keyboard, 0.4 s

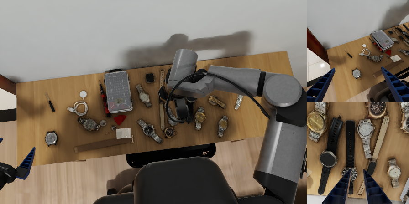R 77 968 248, 0 100 1, -97 0 -25, 26. L -407 770 41, 22 59 77, 96 -1 -27, 101. Camera 1031, 0 97 22, 100 0 0

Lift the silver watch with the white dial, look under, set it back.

R> a11 f18 s48 q6 x1
